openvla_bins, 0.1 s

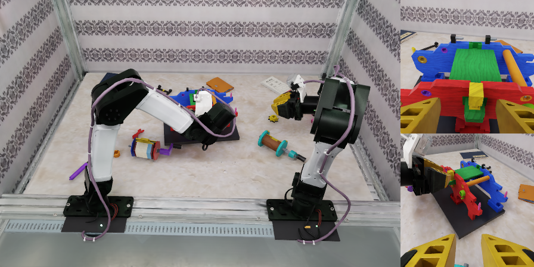R 245 -94 1019, -86 -7 51, 44 -62 65, 21. L -3 -77 1093, -14 -47 87, 99 -9 11, 47. Camera 820, 0 -73 -69

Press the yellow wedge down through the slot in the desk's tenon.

128 128 128 128 128 128 54 128 129 127 128 128 128 130
